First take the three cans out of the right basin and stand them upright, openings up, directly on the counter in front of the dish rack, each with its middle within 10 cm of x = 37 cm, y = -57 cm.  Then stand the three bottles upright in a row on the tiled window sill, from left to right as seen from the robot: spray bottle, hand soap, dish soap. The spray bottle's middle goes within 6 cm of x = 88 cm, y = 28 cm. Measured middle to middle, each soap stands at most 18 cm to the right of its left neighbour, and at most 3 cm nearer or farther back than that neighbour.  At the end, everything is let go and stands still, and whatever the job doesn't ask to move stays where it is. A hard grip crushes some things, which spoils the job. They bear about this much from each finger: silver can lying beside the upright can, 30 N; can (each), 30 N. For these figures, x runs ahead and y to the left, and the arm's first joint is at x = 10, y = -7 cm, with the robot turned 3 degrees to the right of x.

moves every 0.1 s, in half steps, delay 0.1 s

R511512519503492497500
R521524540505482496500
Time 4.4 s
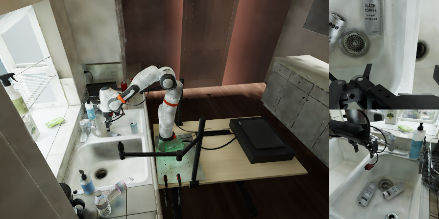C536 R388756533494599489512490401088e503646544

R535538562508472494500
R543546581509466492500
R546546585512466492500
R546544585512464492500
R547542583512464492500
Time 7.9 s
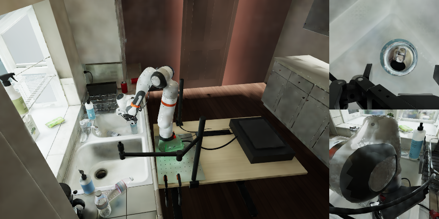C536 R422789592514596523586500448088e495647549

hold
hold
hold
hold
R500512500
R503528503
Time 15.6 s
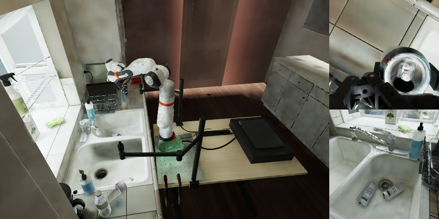C536 R406732630522596515560498420066e488648553

R485504594503512497500
R484510598503512497500
R484514611503512497500
R487514593503510497500
R488526594503508497500
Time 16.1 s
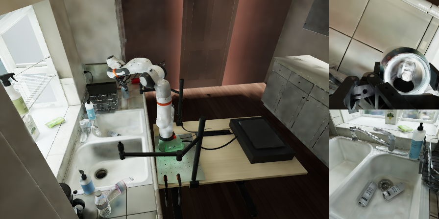C536 R404731646521597513555500416066e478651557

R487538595503508497500
R486546607503508497500
R487540590503506497500
R486552588506506498500
R485560581506504498500
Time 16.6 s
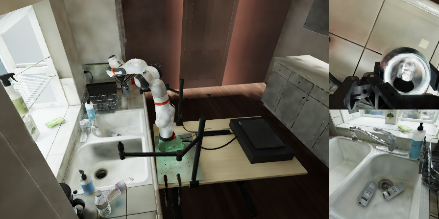C536 R403736658522597511551498414066e469656563

R485564578506504498500
R490560572506504498500
R492556559506504500500
R493550548506502500500
R494540536506502500500
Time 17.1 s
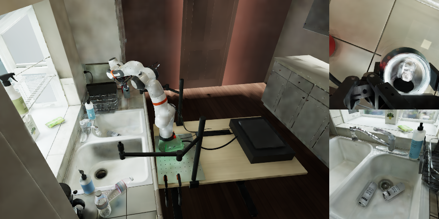C536 R402745665523597511550498413066e462661567

R498534531506500500500
R498532528506500500500
R499530527
R501532526
R501534526
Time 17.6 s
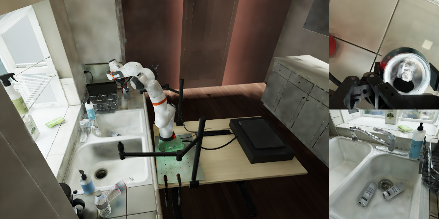C536 R401748667523597511550498413066e461662568

R502536524
R504538523
R504534523
R504528520
R504524520
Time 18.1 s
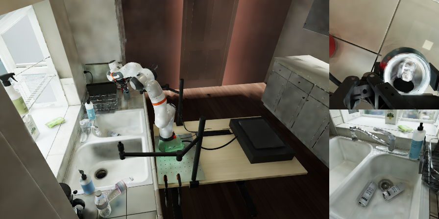C536 R401751667523597511550498413066e460663569

R504522520
R504520520
R504520520
R504518517
R503514510
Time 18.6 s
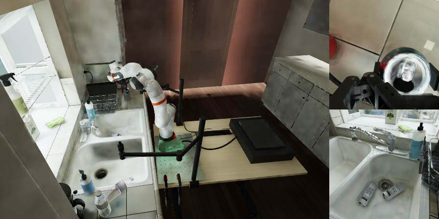C536 R401752669522597512550499413066e460663569

R501506504
hold
hold
hold
R499500498502500499522
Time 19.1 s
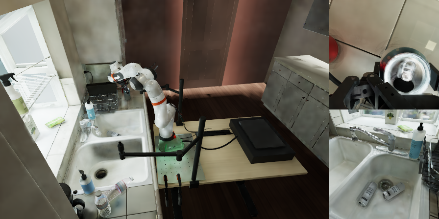C536 R401753670522597513550500413066e459664569

R499500498502500499522
R499500498502500499519
R499500498502500499509
R500498500
hold
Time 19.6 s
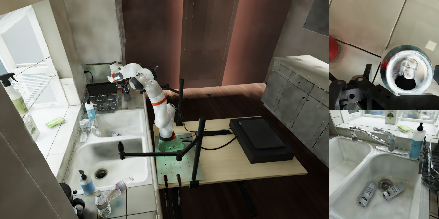C536 R401754670522597513550500413088e459664569

hold
hold
hold
hold
hold
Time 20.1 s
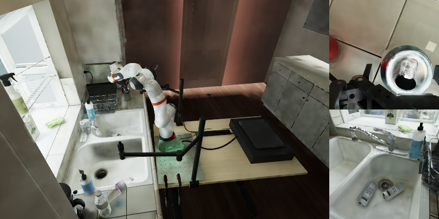C536 R401754670523596513550500413088e459664569

hold
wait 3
R494472490498502501500
R489444481
R485420442500510503500
R488402405500516503500
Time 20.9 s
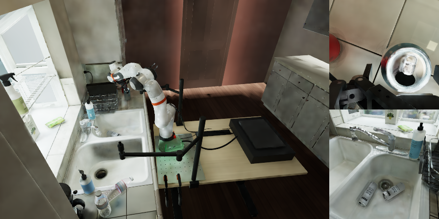C536 R400751669522597514549501413088e460663568

R496424385501520504500
R507454379500520506500
R521486380498520504500
R527502406497516503500
R530512409497516503500
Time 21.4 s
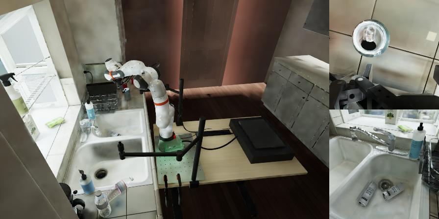C536 R397740652521597514538505408088e468656561

R527518409498516504500
R524522401501518507500
R521518417501514507500
R521520414501514507500
R523522412501516507500
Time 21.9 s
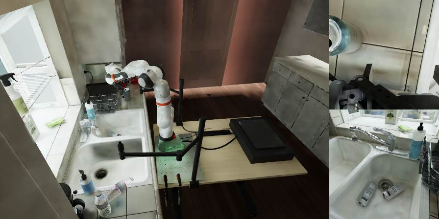C536 R399744637521597512529506404088e477651556

R522528405502518509500
R519522421501514507500
R519526421501516507500
R518528419501518507500
R515534413504520507500
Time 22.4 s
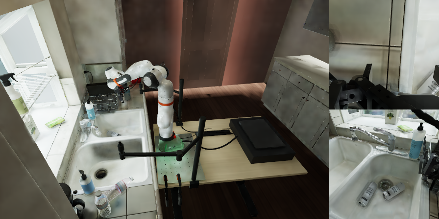C536 R401749622519598511518508402088e485649553

R514528427502516506500
R512532427502516506500
R510536428502518506500
R508542423504520507500
R508534435502516506500
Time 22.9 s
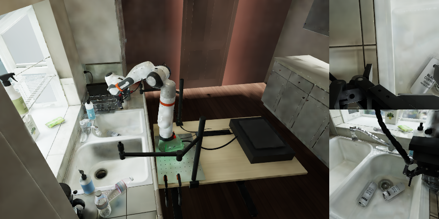C536 R402757608518598511507510401088e489648551

R505540438502516506500
R500546442502520506500
R497556437504522507500
R497548447504518505500
R490554451503518503500
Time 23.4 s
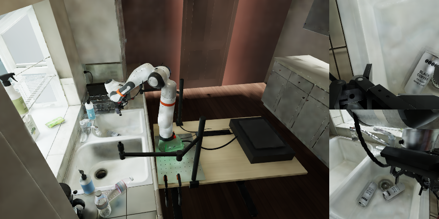C536 R401766596515598512495512401088e490648549

R484560456503520503500
R475572455503522503500
R479564463501520502500
R473568462498520501500
R468570462498522501500
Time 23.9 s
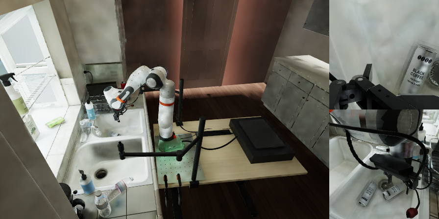C536 R398777587514598513484515402088e485648548

R462576459498524501500
R467566468498520501500
R463568469498522501500
R460566471498522501500
R457564474497522500500
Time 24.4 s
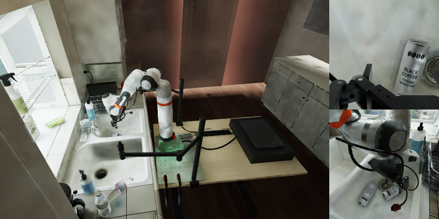C536 R393789580513598512473515405088e475651548

R458560478497520500500
R463546484497516500500
R465540490499514498500
R469532492499512498500
R471528493499510498500
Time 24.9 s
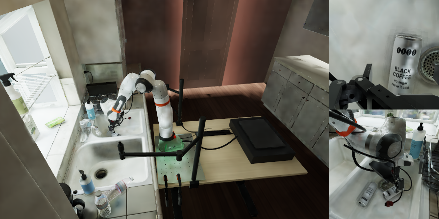C536 R388798576513598511465515408088e466655547

R475526495497510500500
R478524495497510500500
R480522496497510500500
R479520494497508500500
R479520494497508500500
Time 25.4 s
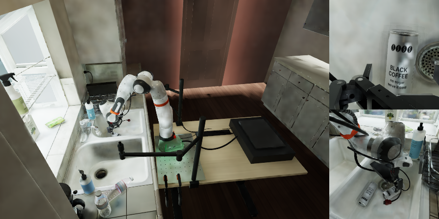C536 R386801574513599511461515409088e462657546

R482516497499506498500
R486512499497506497500
R487508500
R488506502
R491506502
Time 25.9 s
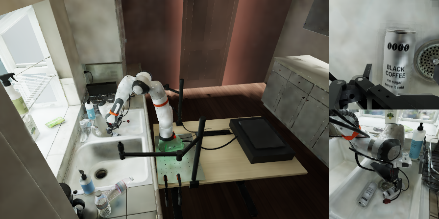C536 R384803573513599511460515410088e459658546

R493504501
R494504502
hold
hold
hold
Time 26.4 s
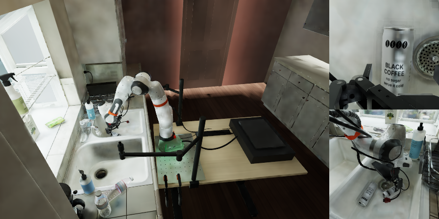C536 R383804573514599509457514411088e458659546

R504498502
R504498502
hold
hold
hold
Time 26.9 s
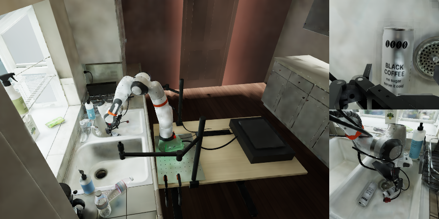C536 R383804573515599509458515411088e458659546

hold
hold
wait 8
R506516498
R510534499501502502500
R511552501
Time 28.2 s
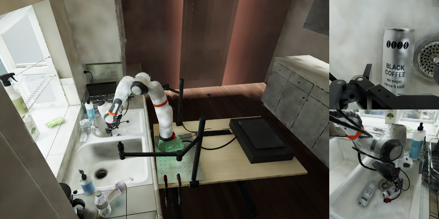C536 R384804574515598509458514410088e457659546

R507562502
R502564506500504503500
R498558507
R494544505
R493538504
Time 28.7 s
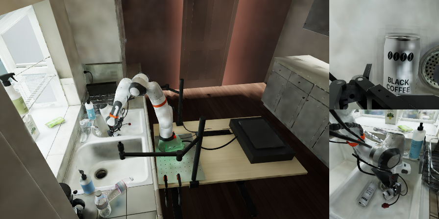C536 R387812574515598508457514411088e454661546

R490534501
R490534501
R490534501
R490536501
R490534501
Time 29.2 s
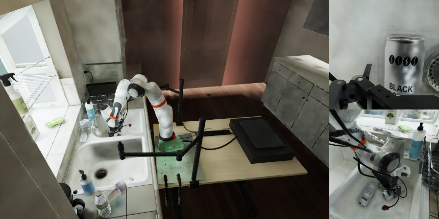C536 R387816574515598508456514411088e452663547

R490530501
R489524499
R486518499
R486516499
R486514499
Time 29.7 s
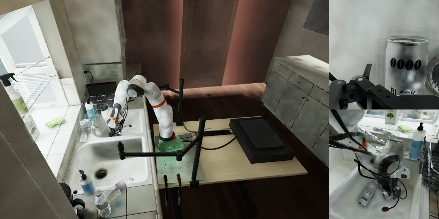C536 R388818575515598508456514411088e450664547

R487514498
R490510498501498502469
R492506499500500500469
R496502501500500500472
R498500501500500500483
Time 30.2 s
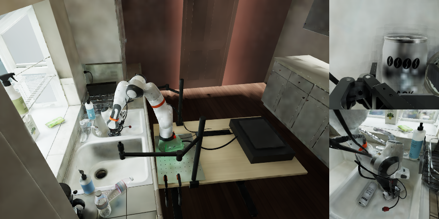C536 R386820574514599508457514411069e449666547

R500498500500500500493
hold
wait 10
R503498500500500500506
R503498500500500500506
R503498500500500500506
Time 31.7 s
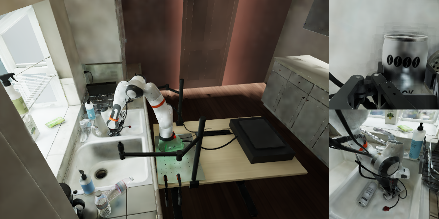C536 R386820574514599508456514411060e448666547

hold
hold
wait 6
R503498500502500499493
R501498502502500499493
R500500500502500499495
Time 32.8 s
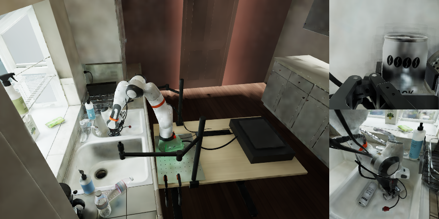C536 R386820574514599508456514411059e449666547

hold
hold
hold
hold
hold
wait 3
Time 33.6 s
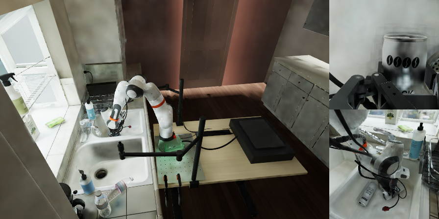C536 R386820574514599509457514411057e449666547

hold
hold
hold
R497480500
R497460500
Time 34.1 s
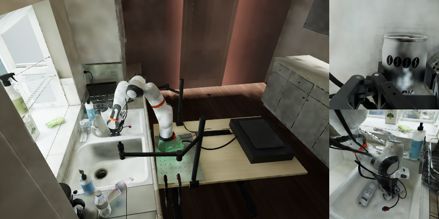C536 R386820574515599509457515411057e449665547

R503426500502496493500
R510400502504494489500
R521386506504492483500
R531382508506490479500
R536400509506488479500
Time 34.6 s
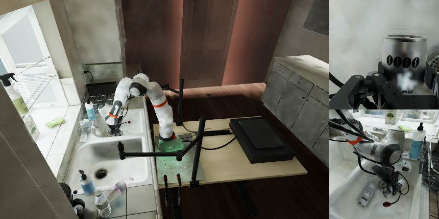C536 R388806575522597512461520410057e456660546

R533418508507488481500
R522450505505492488500
R510476502502496493500
R502494499
hold
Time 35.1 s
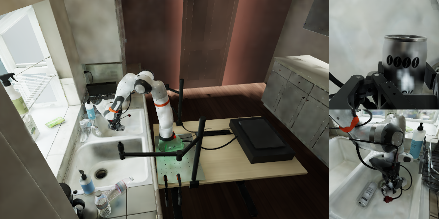C536 R394794577530594517467527409057e464655545

R494502500
R494502500
R494502500
R494502500
R494502500
R494502500
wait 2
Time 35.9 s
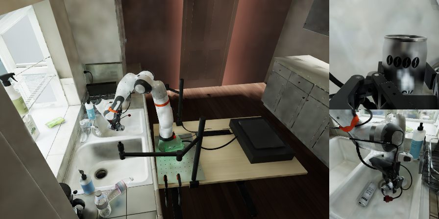C536 R394793577530594517467527409057e464655545

hold
hold
hold
hold
hold
